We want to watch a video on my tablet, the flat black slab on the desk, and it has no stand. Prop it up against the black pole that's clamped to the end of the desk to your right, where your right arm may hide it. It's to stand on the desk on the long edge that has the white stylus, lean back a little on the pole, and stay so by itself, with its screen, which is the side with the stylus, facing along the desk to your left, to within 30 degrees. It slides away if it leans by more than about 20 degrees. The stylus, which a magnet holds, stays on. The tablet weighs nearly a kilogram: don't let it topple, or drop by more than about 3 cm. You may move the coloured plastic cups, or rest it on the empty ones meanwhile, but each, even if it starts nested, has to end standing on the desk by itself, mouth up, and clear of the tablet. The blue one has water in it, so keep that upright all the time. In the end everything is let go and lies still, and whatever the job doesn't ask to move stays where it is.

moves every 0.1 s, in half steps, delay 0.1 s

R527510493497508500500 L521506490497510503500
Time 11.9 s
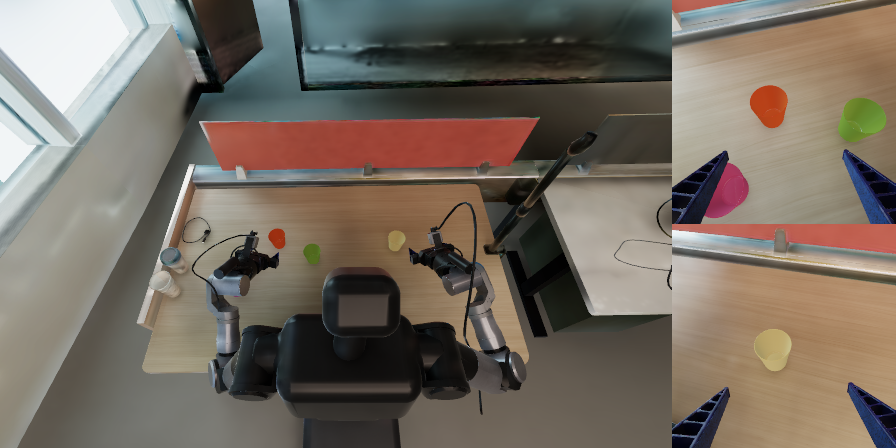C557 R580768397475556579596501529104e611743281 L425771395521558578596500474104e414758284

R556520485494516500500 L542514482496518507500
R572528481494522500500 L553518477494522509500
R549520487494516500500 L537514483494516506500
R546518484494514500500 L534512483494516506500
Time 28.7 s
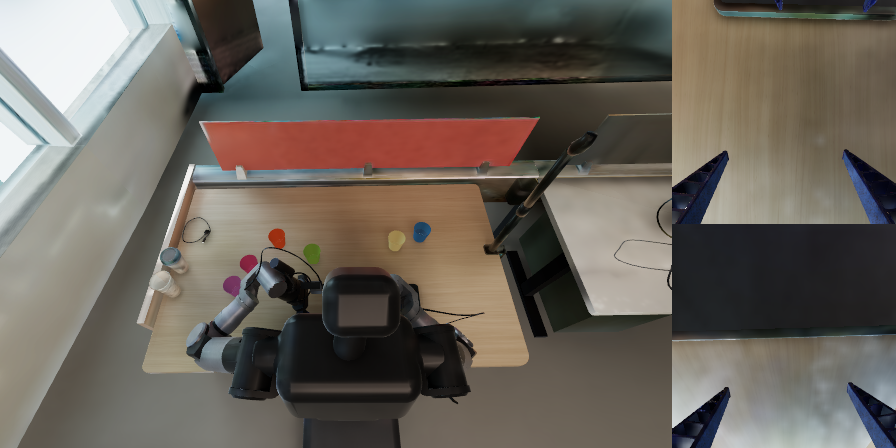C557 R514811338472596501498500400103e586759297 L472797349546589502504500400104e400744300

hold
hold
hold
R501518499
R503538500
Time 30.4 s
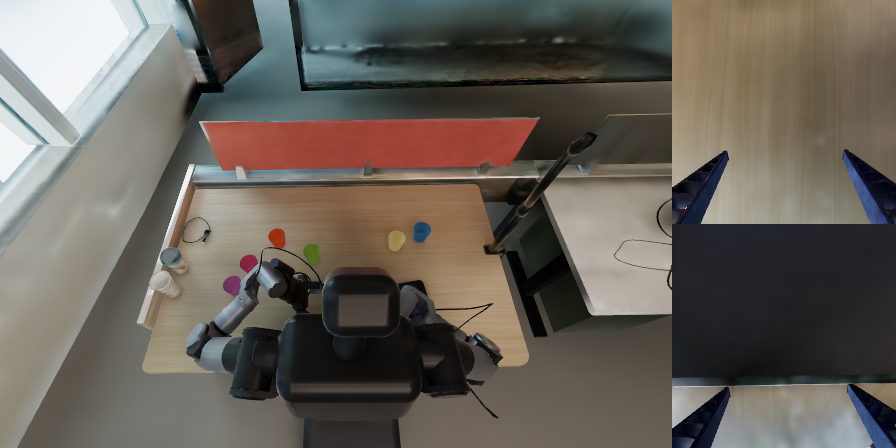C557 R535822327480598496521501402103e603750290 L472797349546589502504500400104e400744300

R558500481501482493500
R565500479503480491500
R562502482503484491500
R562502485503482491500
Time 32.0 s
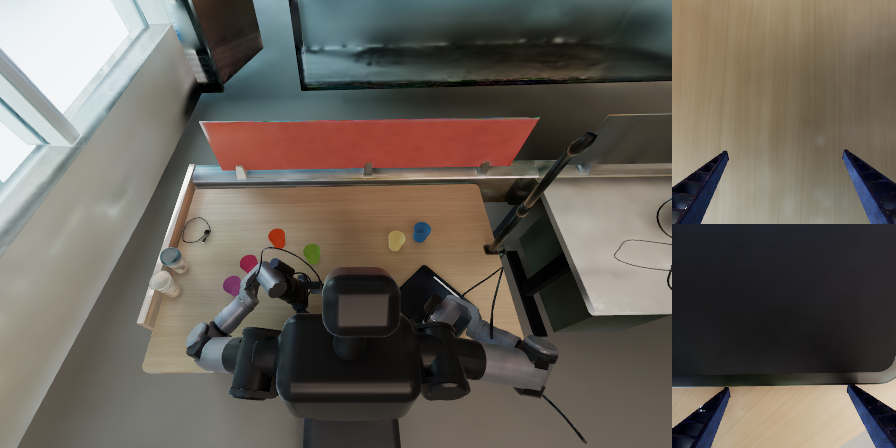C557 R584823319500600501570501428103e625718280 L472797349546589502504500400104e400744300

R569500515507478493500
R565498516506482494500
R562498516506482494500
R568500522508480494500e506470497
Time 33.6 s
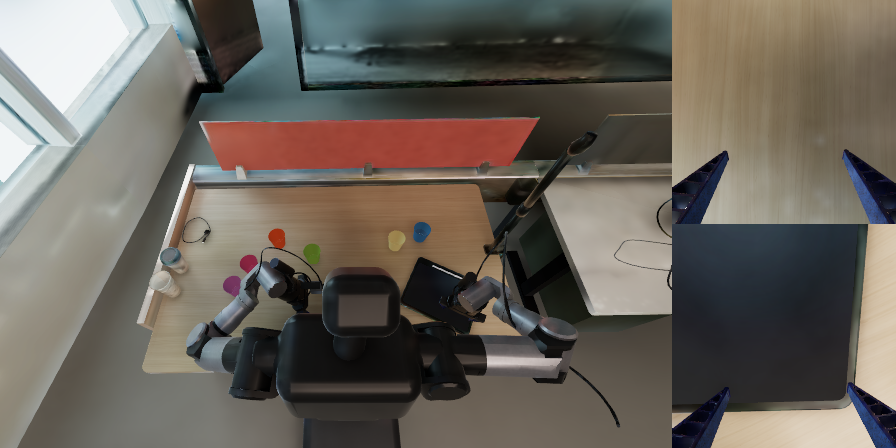C557 R616812343508599514589500454103e628701287 L472797349546589502504500400104e400744300

R521498573
R521498570504500499500
R521498573
R521500568504502499500
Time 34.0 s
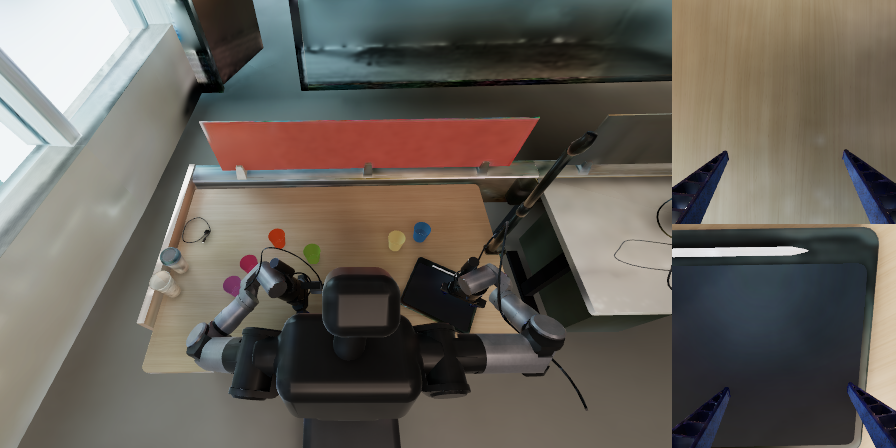C557 R620811357509598517589500454103e626710293 L472797349546589502504500400104e400744300

R519498569
R521498570503500497500
R519498572
R519500569503500497500
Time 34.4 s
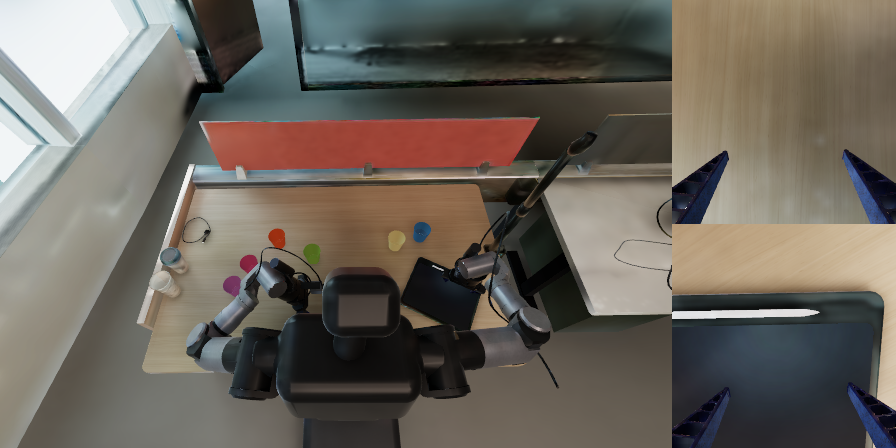C557 R624811372510598519589500454103e623717301 L472797349546589502504500400104e400744300

R522498569
R519498563503502500500
R513498541
R512500531
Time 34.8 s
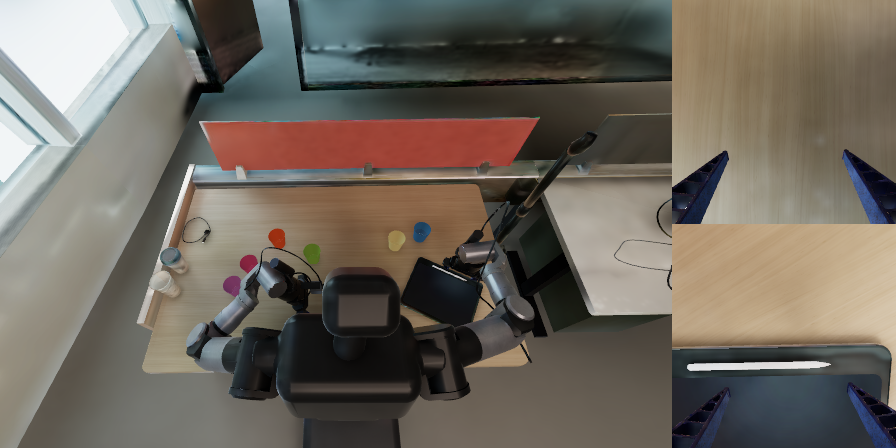C557 R627811385511597521589500453103e617721312 L472797349546589502504500400104e400744300

R512502531501500499500
R509500531
R507500524
R506500520
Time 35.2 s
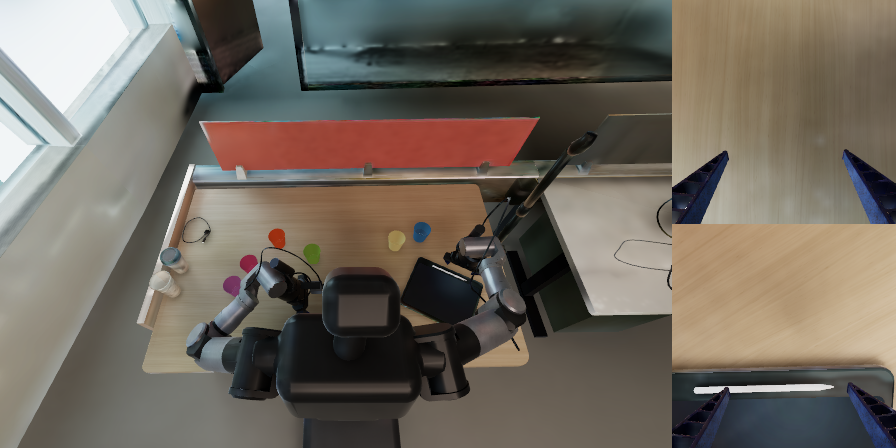C557 R629811391511597522588501453103e614723317 L472797349546589502504500400104e400744300

R504500515
R504500513501500499500
R504500513
R504502513
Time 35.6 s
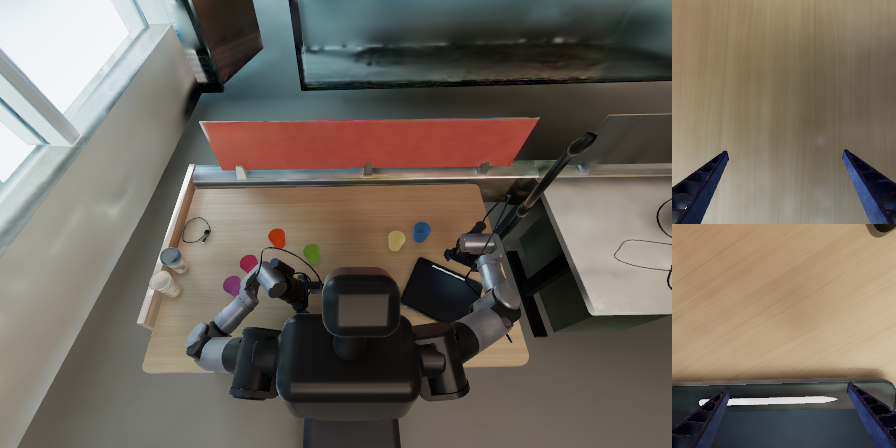C557 R630811394512597523588500453103e611723320 L472797349546589502504500400104e400744300

R503500514
R503500508
hold
hold
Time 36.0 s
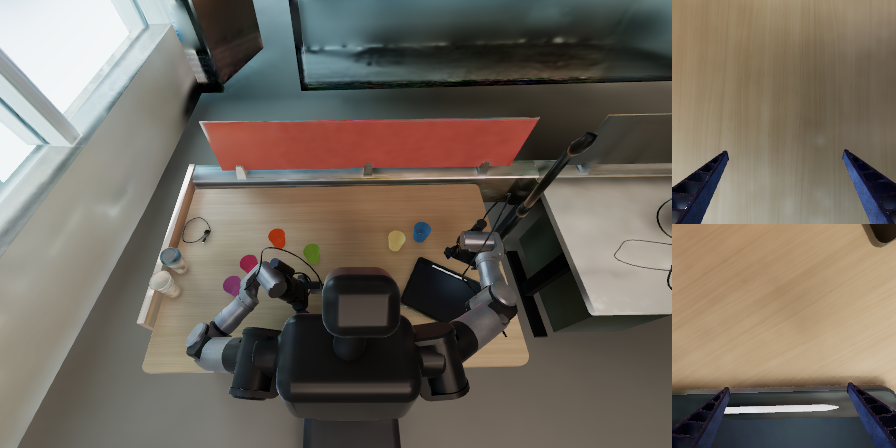C557 R631811396512597523588500453103e610723323 L472797349546589502504500400103e400744300

hold
hold
R473508513
R447516526
R454512522
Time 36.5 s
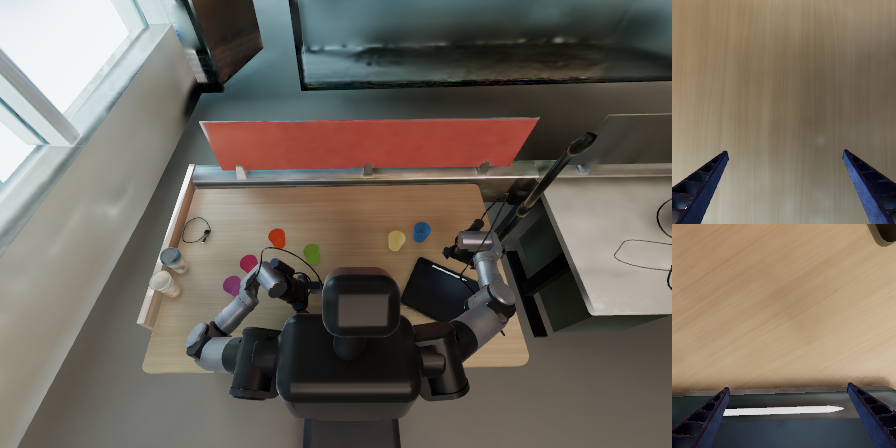C557 R628812398512597523588500453103e608724324 L472797349546589502504500400103e400744300

R459510519
R451516525
R455514520
R473524513
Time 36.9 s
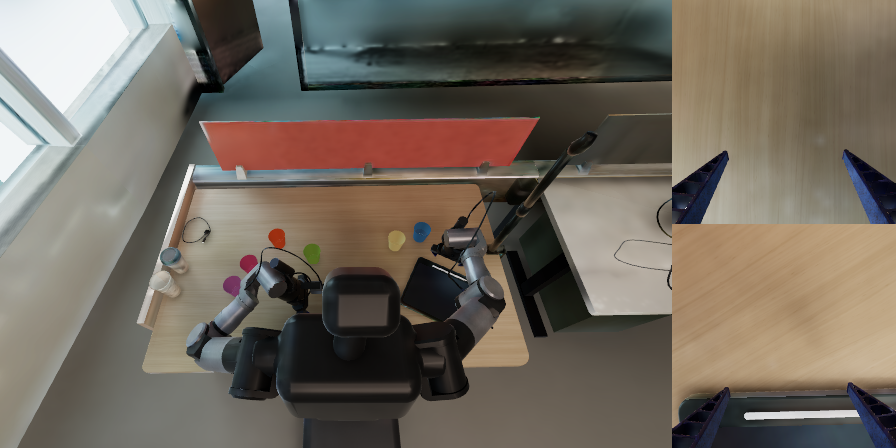C557 R618815403512597523589500454103e603726328 L472797349546589502504500400103e400744300

R478542512
R469540492
R478522471
R470512454499490499500
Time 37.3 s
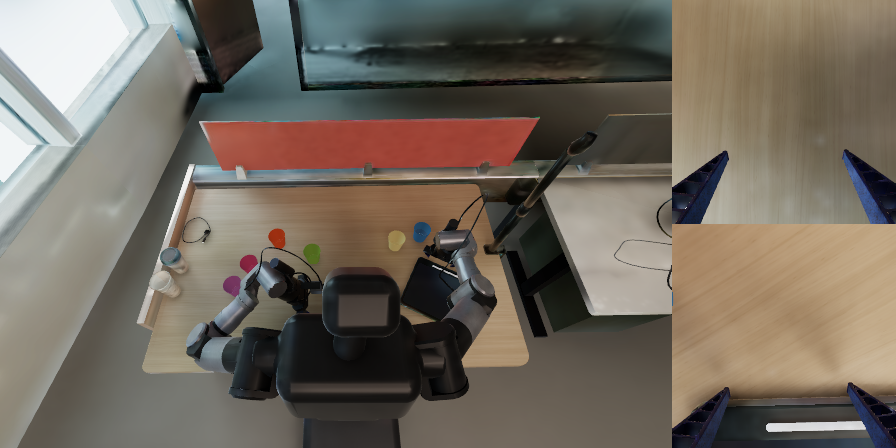C557 R613821403512596523588501453103e600729329 L472797349546589502504500400103e400744300

R453504448499478499500
R464504462497484500500
R465506458497484500500
R460502450499480501500
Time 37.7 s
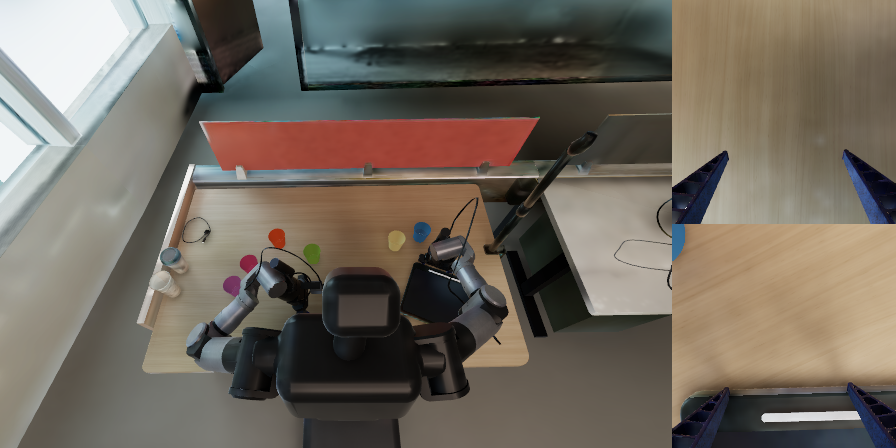C557 R606821396510596525593500462103e607730321 L472797349546589502504500400103e400744300

R457506447499480501500
R460508444497480500500
R458504440497478500500
R464506442497482500500
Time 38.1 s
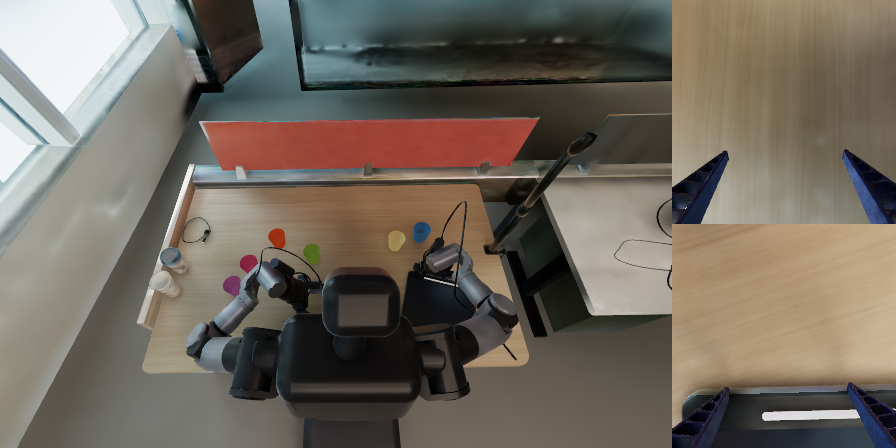C557 R598821387506596526597500476103e612730314 L472797349546589502504500400103e400744300

R468506441497480500500
R467504434499478501500
R469504437497480500500e516502460
R472506434497480500500e514500460
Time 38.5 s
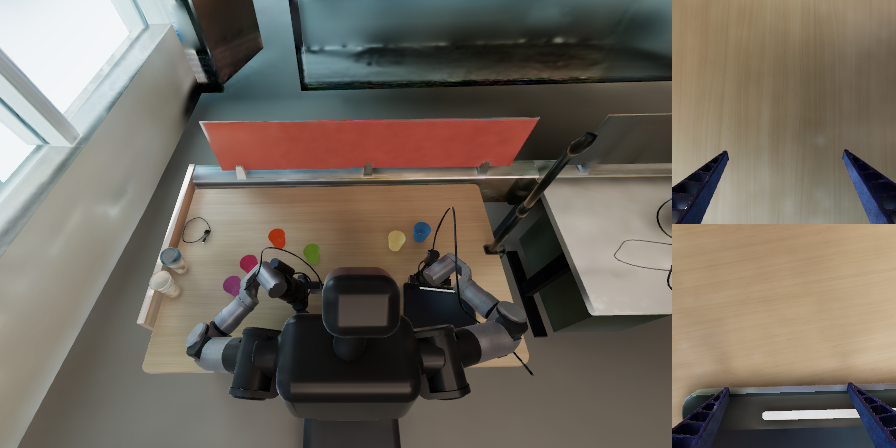C557 R591822376503596527600500490103e616728307 L472797349546589502504500400103e400744300

R471502433499478501500
R478502439497482500500
R479504435497482500500
R478504428499478499500
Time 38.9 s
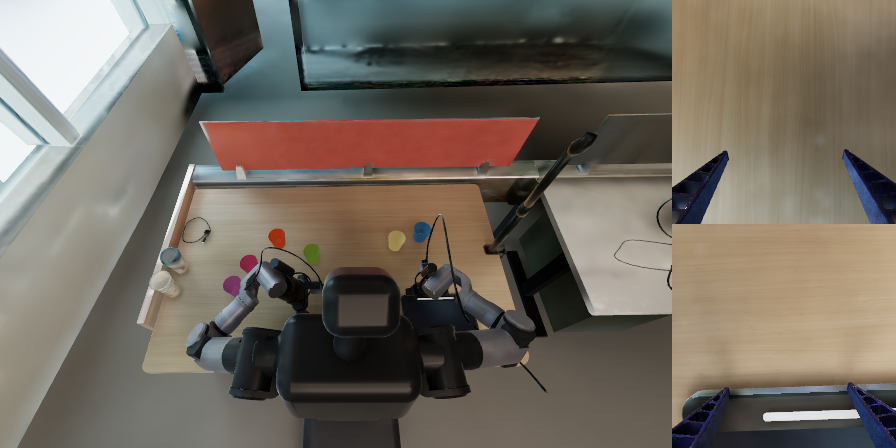C557 R586821365499596527600500504103e619726299 L472797349546589502504500400103e400744300

R481506431497480500500
R485504429496482501500
R491502427497480500500
R492504431497482500500
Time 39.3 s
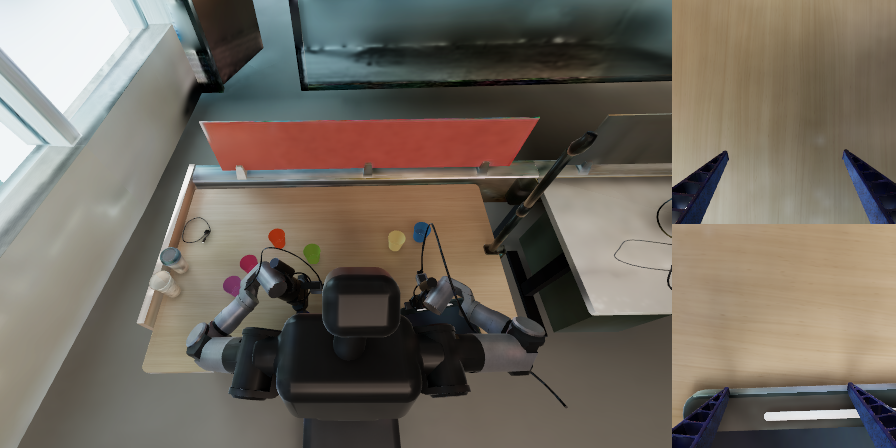C557 R583821353495596527598500518103e623722293 L472797349546589502504500400103e400744300

R502506432497492500500
R512504431
R512474464500504506500
R506442511506506511500
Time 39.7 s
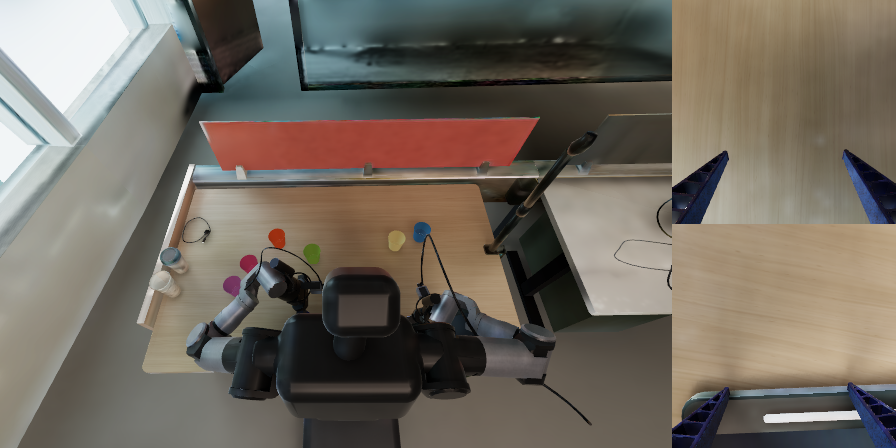C557 R583821341493596526597501524103e625716287 L472797349546589502504500400103e400744300

R506448540516510518500e511440486
R506474531519512527500e507454473
R510490515517516528500
R510488513517516528500
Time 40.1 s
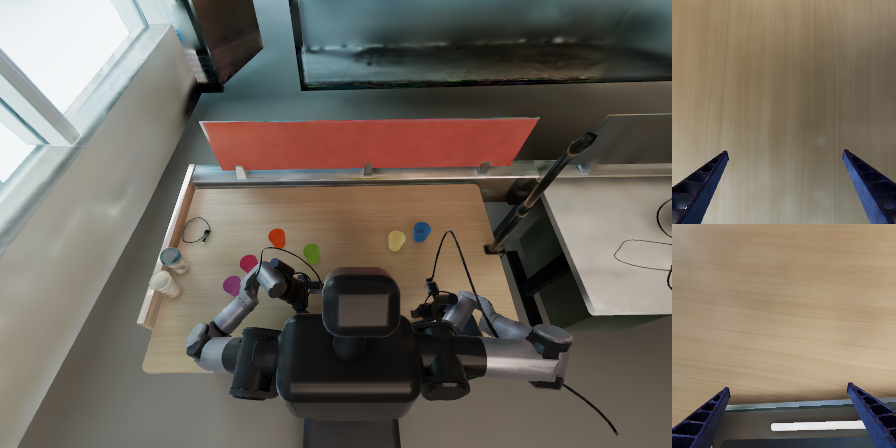C557 R583813346479590537597515518103e628705283 L472797349546589502504500400103e400744300

R504488501516518527500
R504488499516520527500
R503488494515520528500
R508490491513522527500
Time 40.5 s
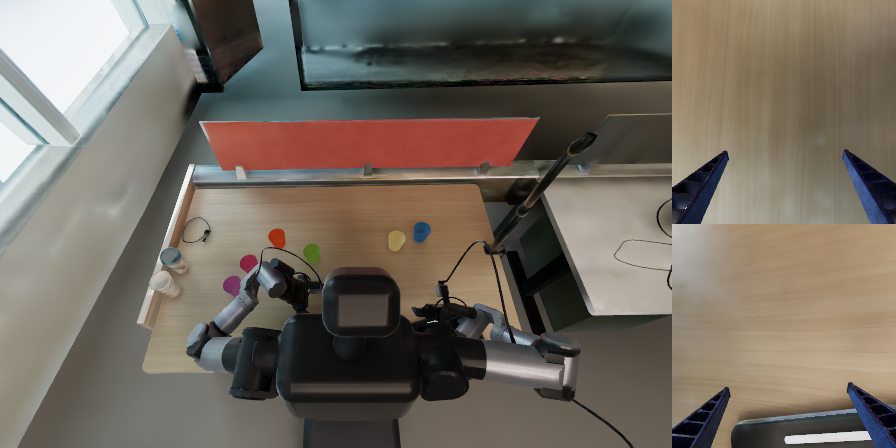C557 R583810347467579552594533509103e628701276 L472797349546589502504500400103e400744300

R510490487514526525500
R511490483513526524500
R517492480512528522500
R518492479512530522500
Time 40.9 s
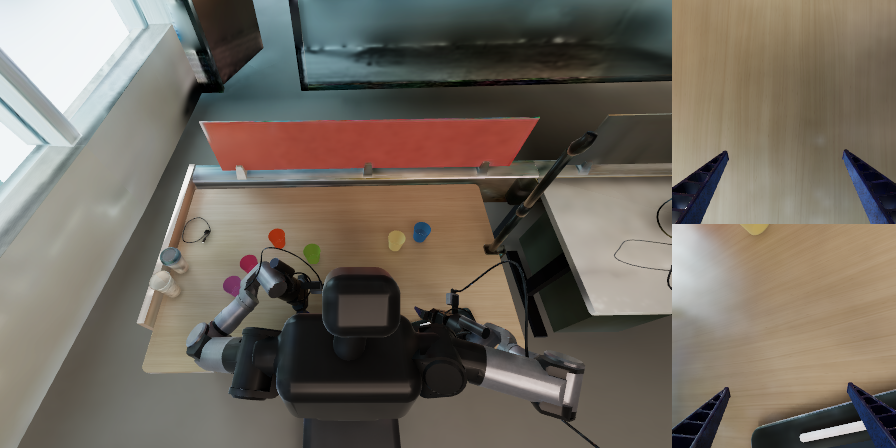C557 R584808345464566565586550497103e626703266 L472797349546589502504500400103e400744300

R522492474513530521500
R525492471512532520500
R529494467510534518500
R531494463512534517500
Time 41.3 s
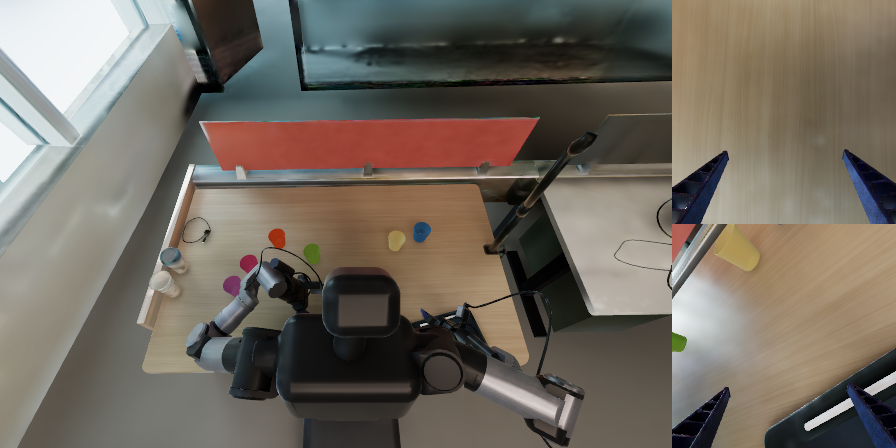C557 R588806340470554578576564485103e621706254 L472797349546589502504500400103e400744300

R535496459510534515500
R533498454509534514500
R533498449507536513500
R535498444506536511500
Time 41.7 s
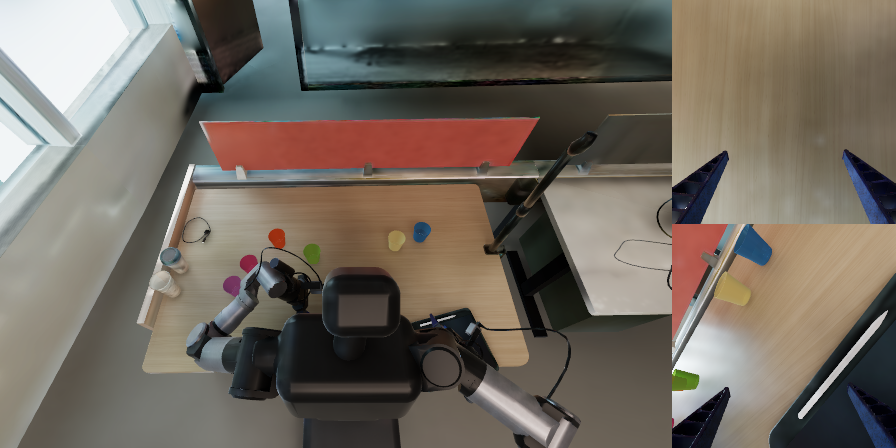C557 R594804332485545588563573473103e614709243 L472797349546589502504500400103e400744300

R535498442507536510500
R533500440507536510500
R532502433506538508500
R530500429504538507500
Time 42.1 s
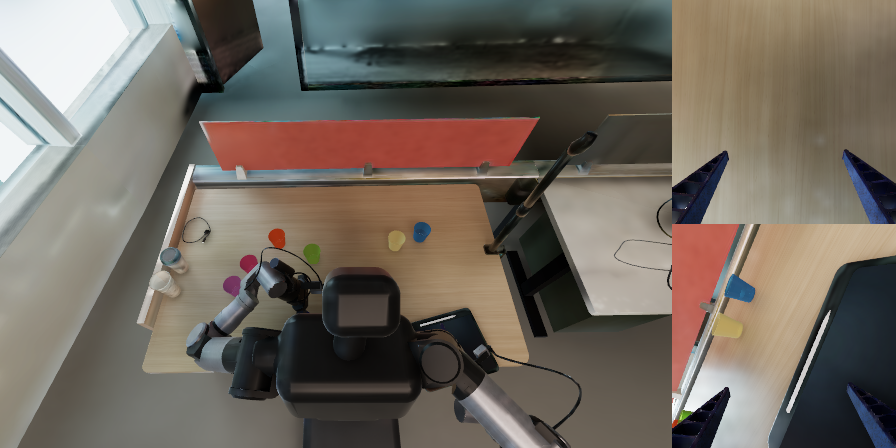C557 R601803321506539592549579463103e604711233 L472797349546589502504500400103e400744300

R516500455501522504500
R515500456503522503500
R522498443506530503500
R513504449501522504500
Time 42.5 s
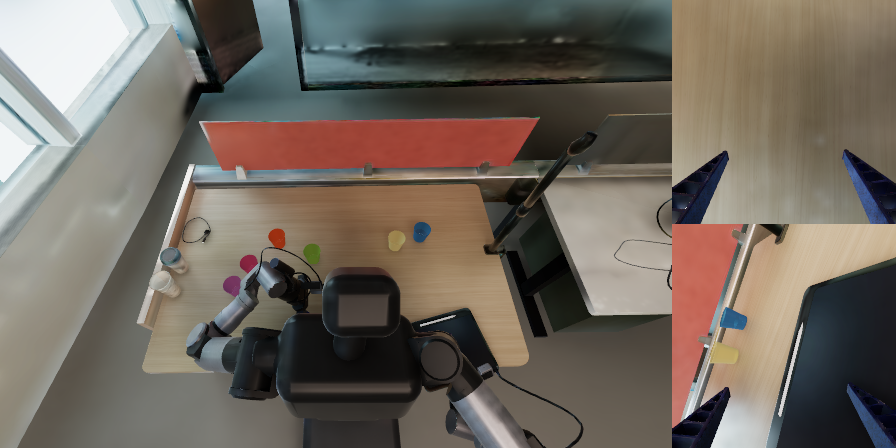C557 R605803310523536590539582457103e595711226 L472797349546589502504500400103e400744300

R512502450501522504500
R518498439503530503500
R512502445501524501500
R508504449501522501500
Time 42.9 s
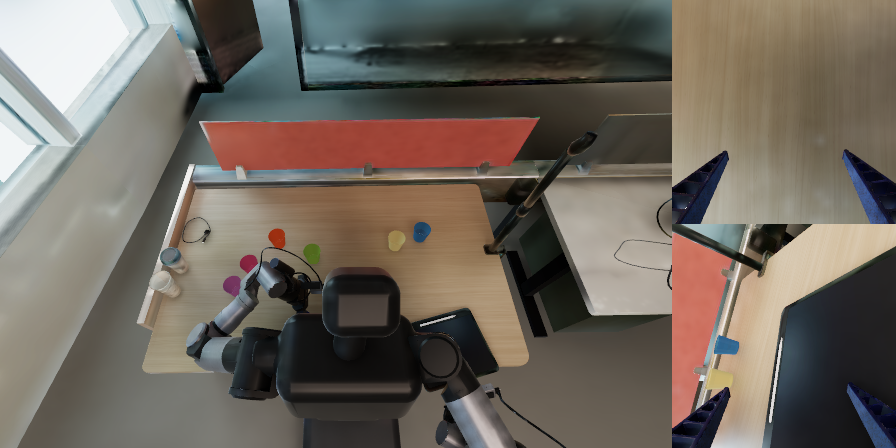C557 R608803299538535586529583453103e587711222 L472797349546589502504500400103e400744300

R506504445501526501500
R503506442501526501500
R502504469500514500500
R501504473500510500500
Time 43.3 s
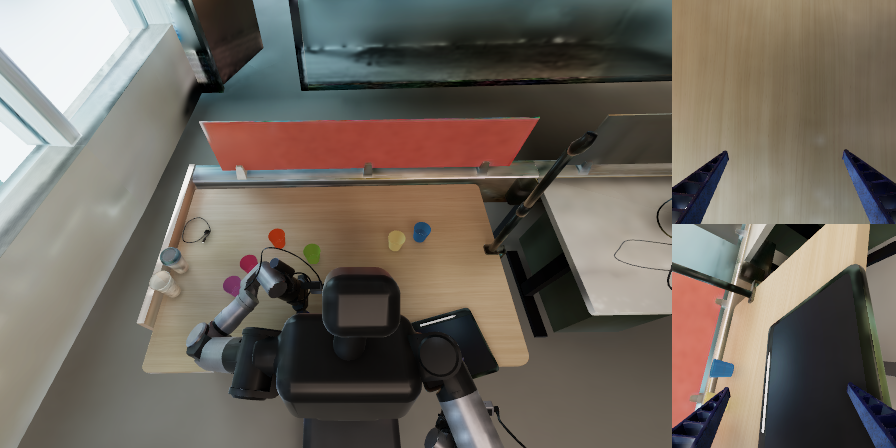C557 R609803290551534579521584450103e579712219 L472797349546589502504500400103e400744300

R502502472500512500500
R501504470500512503500
R501502476501510501500
R501502479500508500500
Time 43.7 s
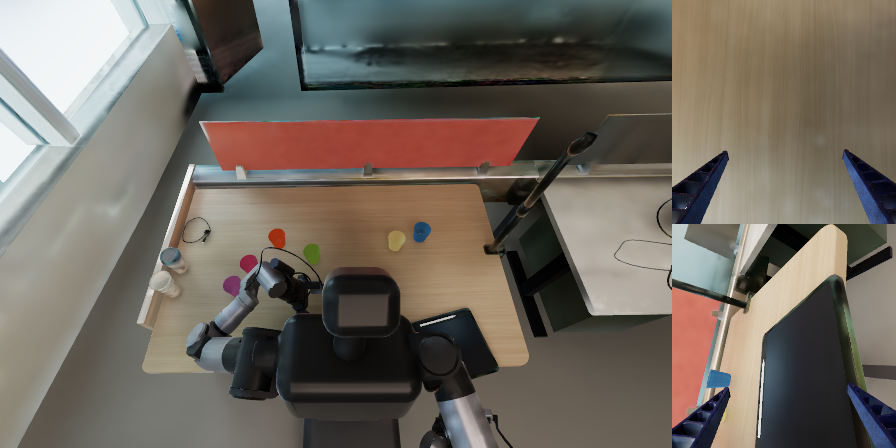C557 R609804285557534575517585450103e575712218 L472797349546589502504500400103e400744300

R501502482500508500500
R503502483500506500500
R503502483500506500500
R503502483500508500500
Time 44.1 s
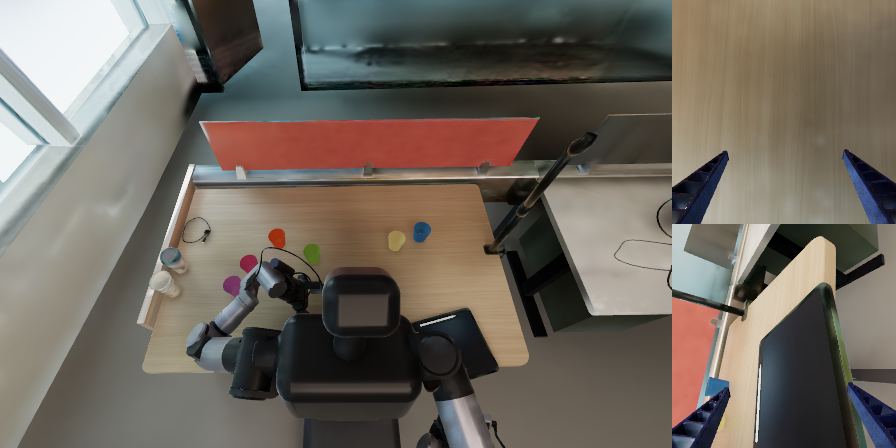C557 R610804281560533573514585449103e573713217 L472797349546589502504500400103e400744300

R500502489
R500500494
hold
hold
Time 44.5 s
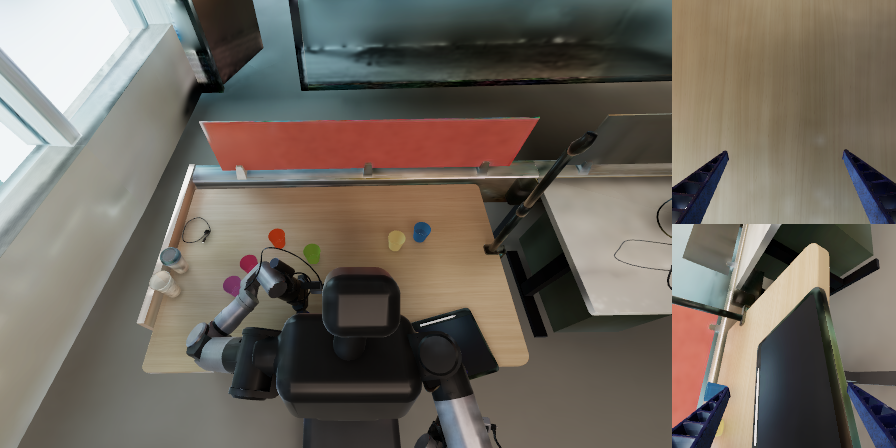C557 R610804280562533571513585449103e572714217 L472797349546589502504500400103e400744300

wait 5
R503530503
R509560506500498500500
R507554507
R502546518
R498546528
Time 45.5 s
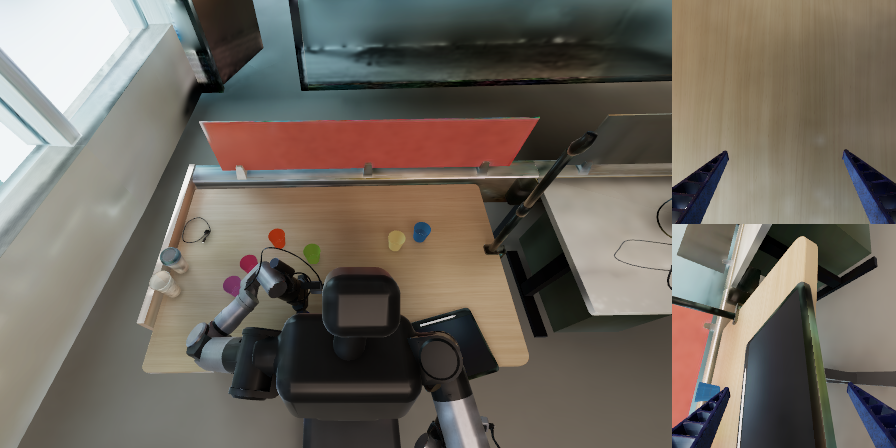C557 R611813281562533571513585449103e572722220 L472797349546589502504500400103e400744300

R496542533
R496524530
R495510528
R496504527
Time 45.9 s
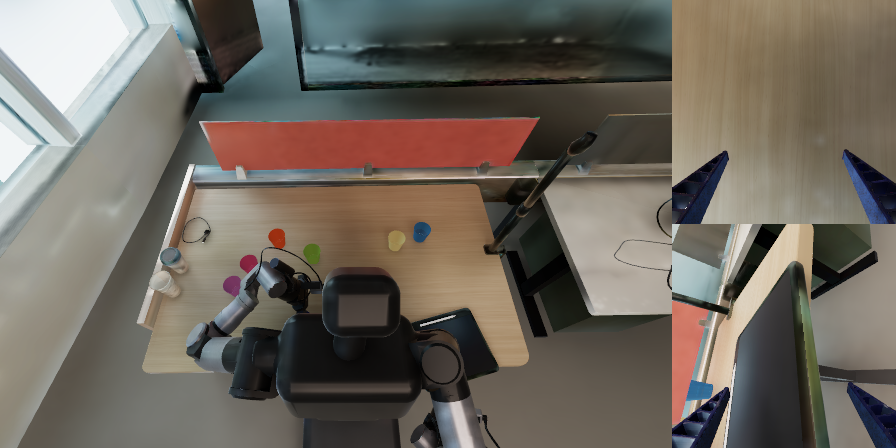C557 R610820286562534571513585449103e571728223 L472797349546589502504500400103e400744300

R497502523
R497502520
R497502517
R497502517e510504504
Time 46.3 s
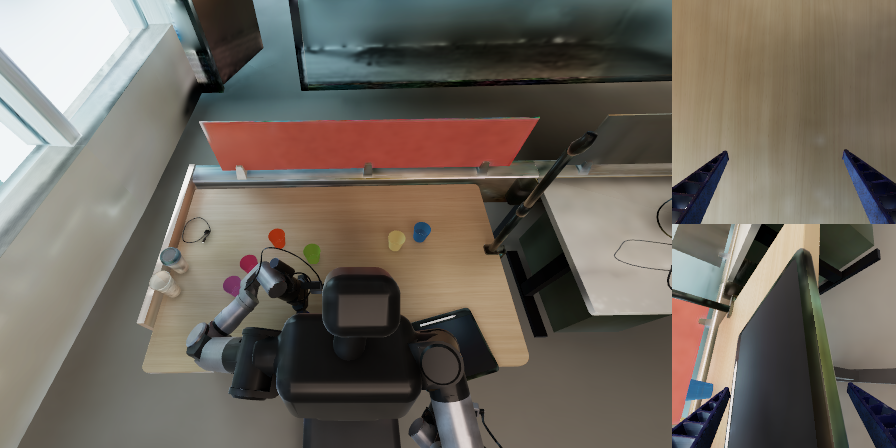C557 R609820291562534571513585449103e571730223 L472797349546589502504500400103e400744300

R497502514e511504506
R492502517
R496502510
R497502506
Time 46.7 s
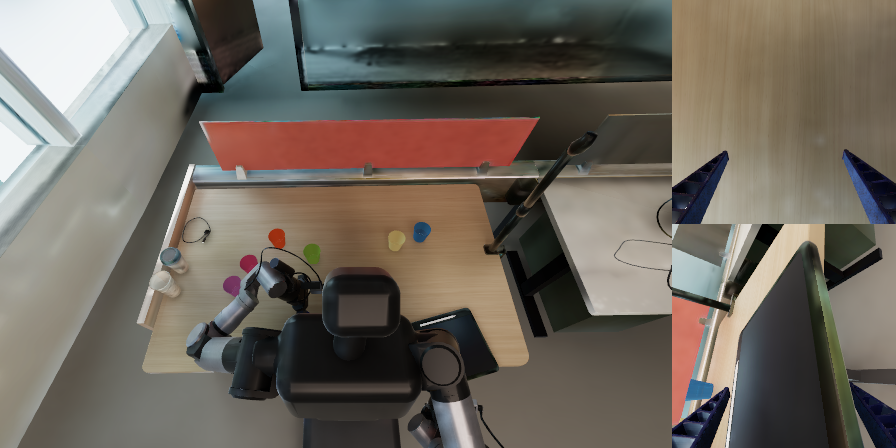C557 R609820293562533571513585449103e572730224 L472797349546589502504500400103e400744300

hold
hold
hold
hold
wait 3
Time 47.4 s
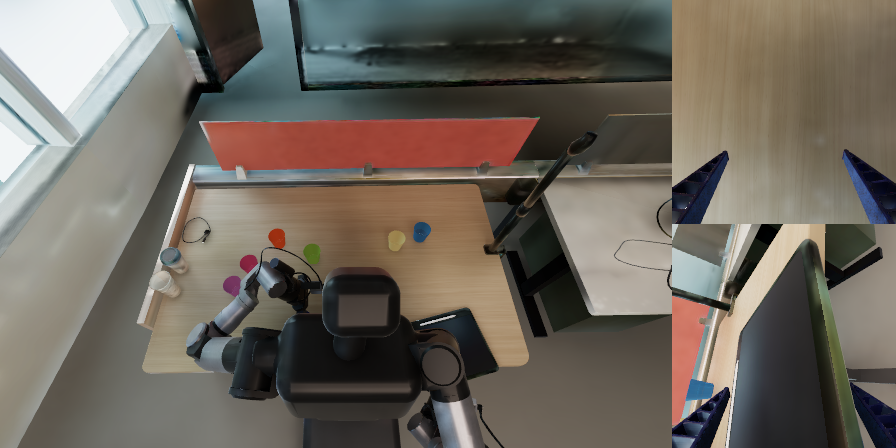C557 R609820293562533571513585449103e572730224 L472797349546589502504500400103e400744300

hold
R500486503500498500460
R499474504500498500460
R500458506500500500460
R502446510501500499460
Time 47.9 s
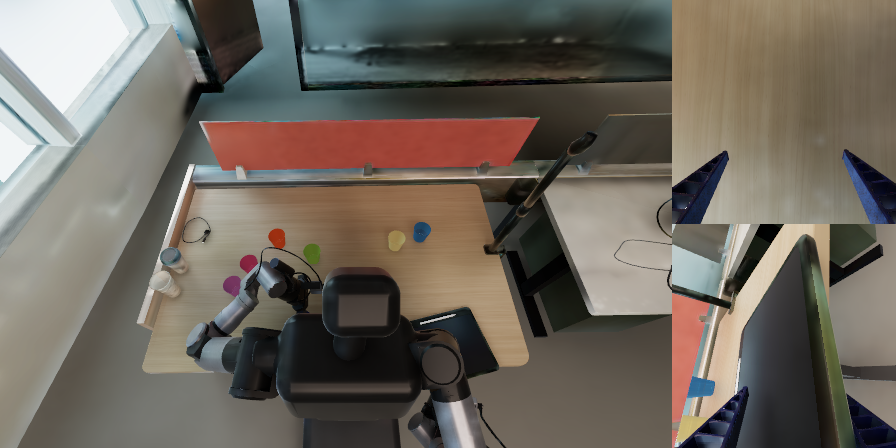C557 R608818294561535572513585448065e572728223 L472797349546589502504500400103e400744300

R504436513501500499460
R503434511501502499460
R503432511503502497472
R503438508500502500477
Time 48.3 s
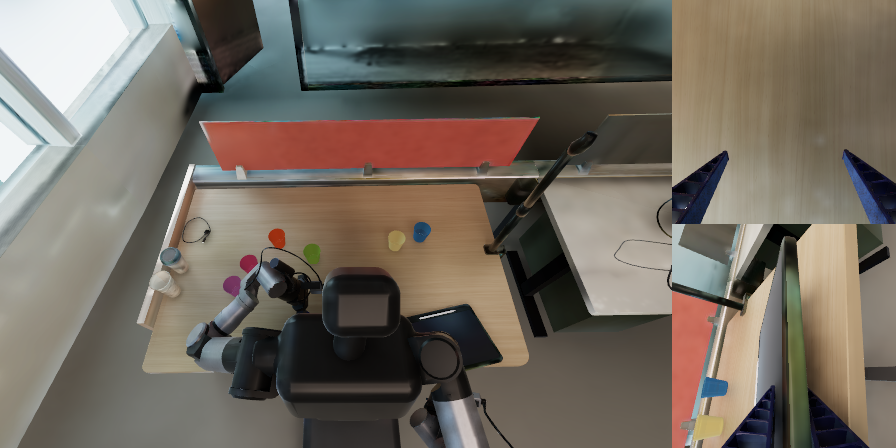C557 R607806297561534572513585449023e572719219 L472797349546589502504500400103e400744300

R504438507500500500480
R503436506501500499482
R513456530499490499485
R522472555499480499487
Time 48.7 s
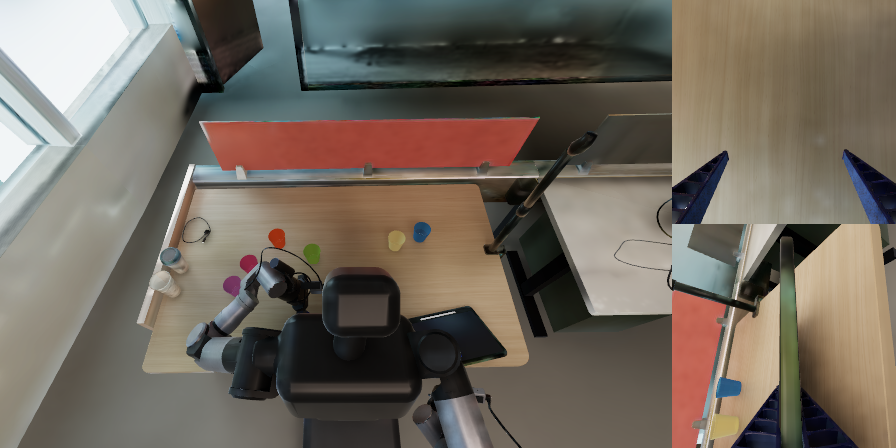C557 R607795299560535573513585449014e573710217 L472797349546589502504500400103e400744300

R525478560501478496487
R523476562501478496487
R526474568500476497490
R523472565501478496490
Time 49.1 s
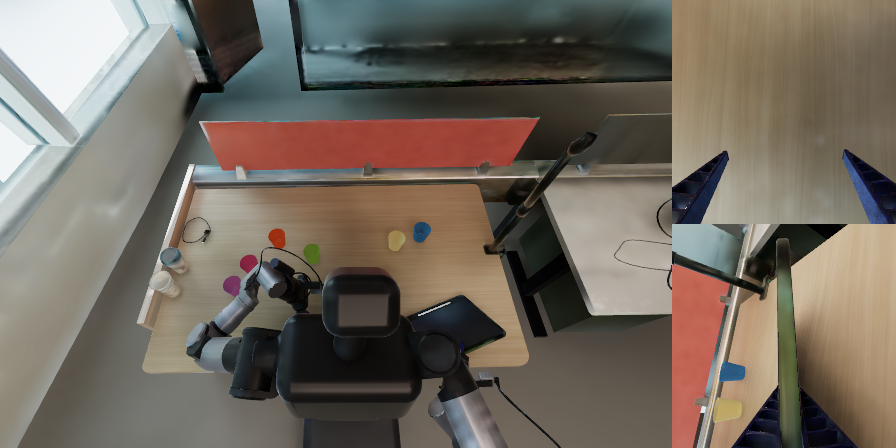C557 R611793310547537580521583449014e582707219 L472797349546589502504500400103e400744300

R525468566503480497490
R526466570503478497490
R526462570504480496490
R526464570503480494490e546490528
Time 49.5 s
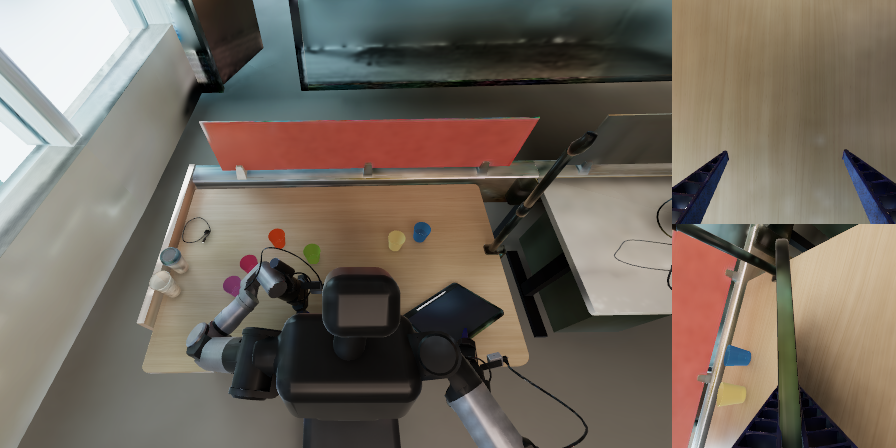C557 R615790322534538586530582451014e594705224 L472797349546589502504500400103e400744300

R526466573500478494490
R528464572501480493490
R528468572501480493490
R528472572500478494490
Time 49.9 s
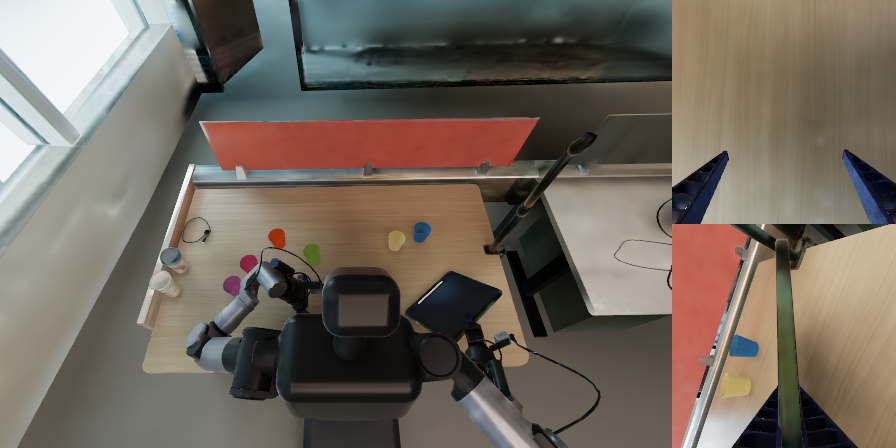C557 R619787335522540589539580454014e604702232 L472797349546589502504500400103e400744300

R529470570501480493490
R528470572500480492490
R528470575498480490490
R528468572501482490490
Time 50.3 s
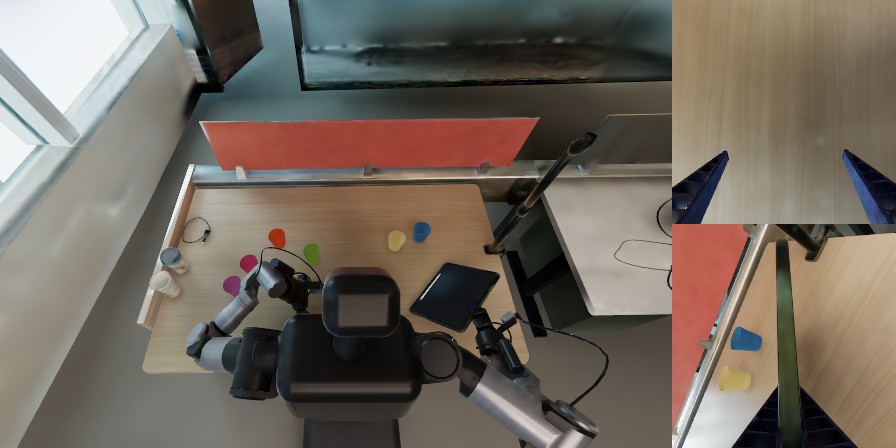C557 R624784347510544589549576457014e616697244 L472797349546589502504500400103e400744300

R528466572501482490490
R529466573500482489490
R526464573500484489490
R528464572500484489490
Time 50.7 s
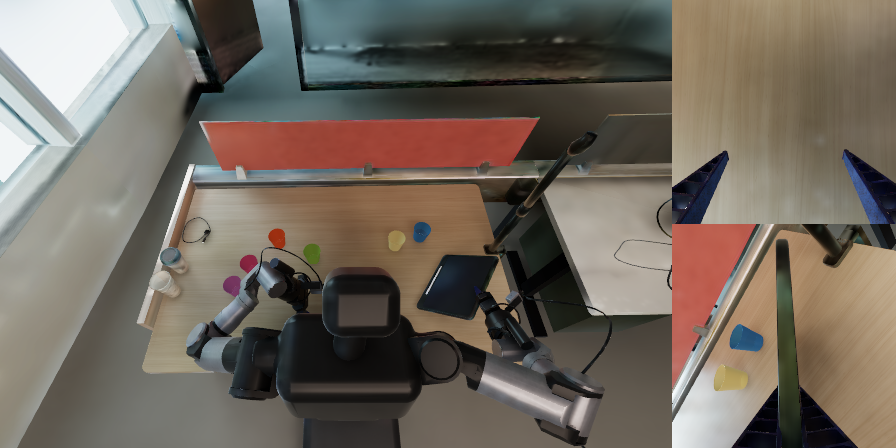C557 R630781359502547588559570461014e623691259 L472797349546589502504500400103e400744300

R529466573498484487490
R529466570501486487490
R526464570501486487490
R529464573498486487490
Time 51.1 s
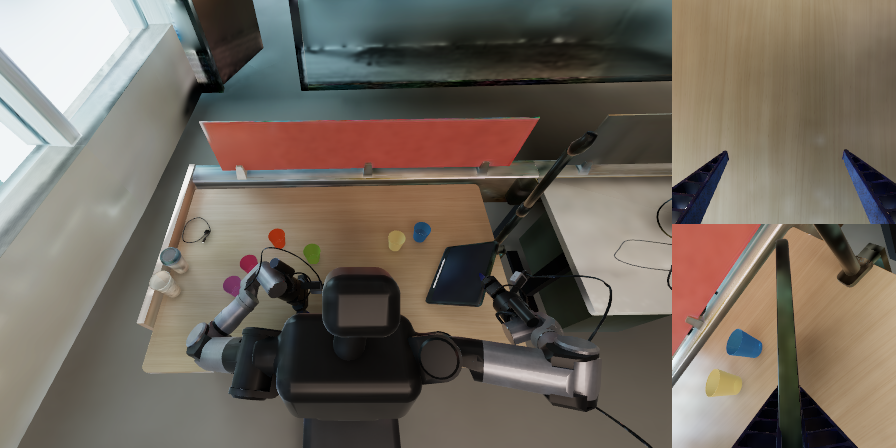C557 R635778371497551586569563465014e626685274 L472797349546589502504500400103e400744300

R529464570500488486490
R529466567500490486490
R531468569498490484490
R531468569498490484490
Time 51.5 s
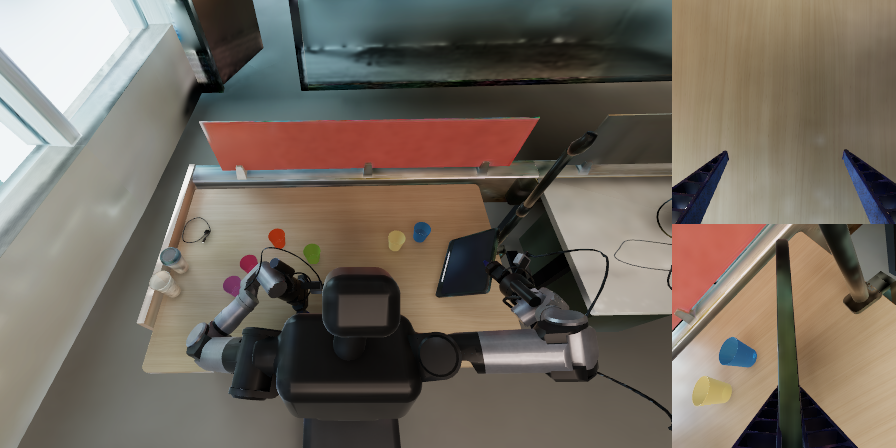C557 R642774382496555583578554468014e626681287 L472797349546589502504500400103e400744300

R532470567500492483490
R533472566498494482490
R529472562498496484490
R519480541500498492490
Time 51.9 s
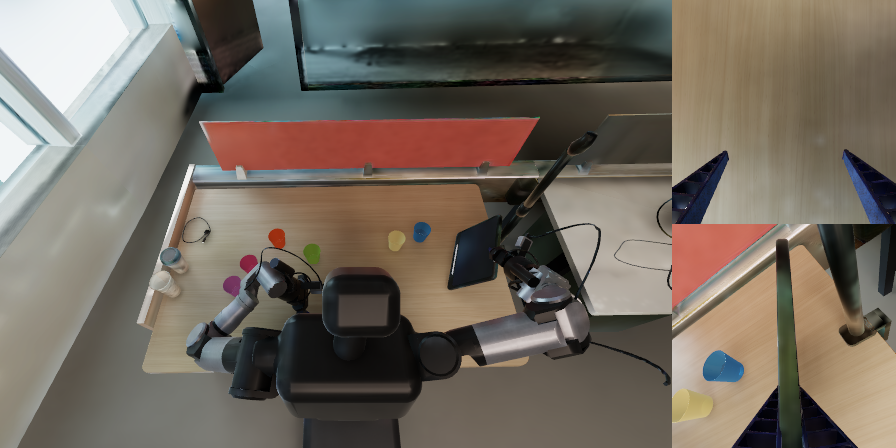C557 R649770394499559581586542470014e624679299 L472797349546589502504500400103e400744300

R516482532501498493490
R516484532501498490490
R516482532503500491490
R513482530503500494490
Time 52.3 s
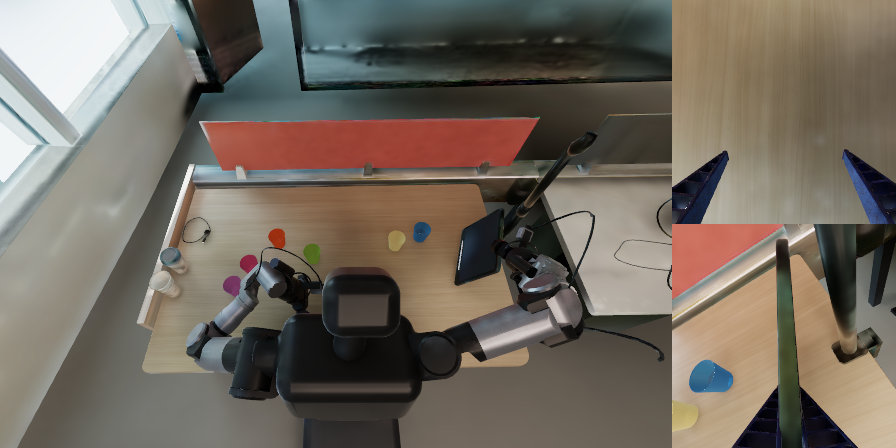C557 R653769399503560580589535471014e622678305 L472797349546589502504500400103e400744300

R509482528503500494490
R506484525
R505486521503500497490
R505484521503500497490
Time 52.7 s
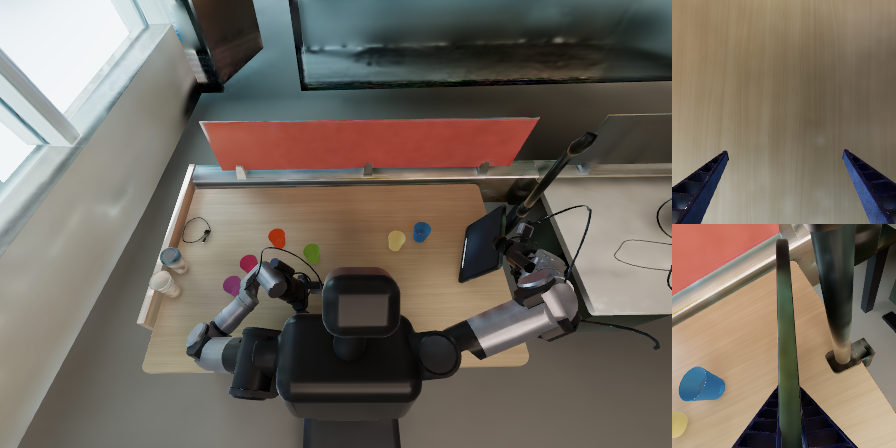C557 R655768403505561579590531470014e621678308 L472797349546589502504500400103e400744300

R506484523503500497490
R506484523503498497490
R503488514
R500490508
